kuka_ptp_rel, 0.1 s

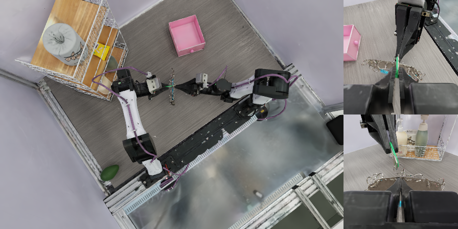R joints 45 92 18 82 -4 2, 277 -13 160, 66 74 14, 75 -66 -2, 3. L joints -18 114 101 -84 76 98, 298 41 209, -35 -91 -25, -93 36 0, 3. Camera 90 154 1181, 9 -6 -99, -58 -81 0

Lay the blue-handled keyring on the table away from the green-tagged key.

R: PTP_REL {A1 -0.10, A2 0.19, A3 0.04, A4 0.09, A5 -0.08, A6 0.10}
R: GRIP(0.0)
L: PTP_REL {A1 0.02, A2 0.08, A3 0.04, A4 -0.09, A5 0.00, A6 0.11}
L: GRIP(0.0)
